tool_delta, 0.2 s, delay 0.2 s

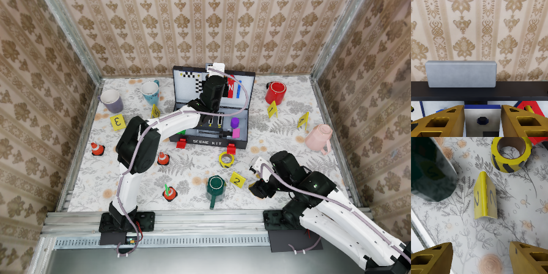R 175 793 278, -50 81 31, 60 7 80, 45. L 44 665 669, 15 20 97, 99 -4 -15, 27. Camera 901, -1 86 51, 100 1 0

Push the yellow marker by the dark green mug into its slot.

R509503500494510492501 L479493509503494504489
